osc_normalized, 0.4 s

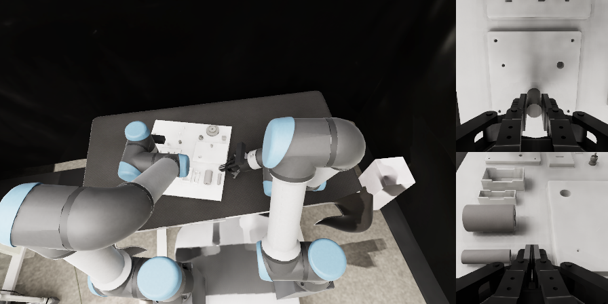R 437 29 27, 18 77 -61, 98 -22 1, 1. L 440 306 60, 0 0 -100, -23 -97 0, 15. Camera -118 43 1085, 51 -3 -86, -10 -99 -2

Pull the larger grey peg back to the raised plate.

[0.002, -0.003, 0.000, 0.000, 0.000, 0.000, 1.00, 0.003, 0.002, 0.062, 0.000, 0.000, 0.000, 1.00]
